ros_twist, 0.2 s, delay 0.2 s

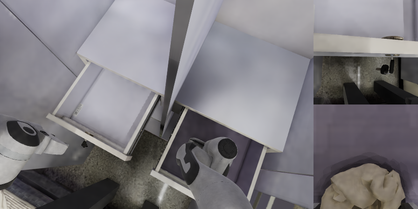R 593 -259 -145, -1 0 -100, 0 -100 0, 58. L 331 334 18, 7 -30 -95, 0 -95 30, 77. Camera 460 -56 758, 25 13 -96, 46 -89 0

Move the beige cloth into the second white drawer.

right_twist: {linear: {x: -0.002, y: 0.003, z: 0.002}, angular: {x: 0.00, y: 0.00, z: 0.00}}
right_gripper: {position: 0.078}
left_twist: {linear: {x: 0.000, y: 0.000, z: 0.000}, angular: {x: 0.00, y: 0.00, z: 0.00}}
left_gripper: {position: 0.077}
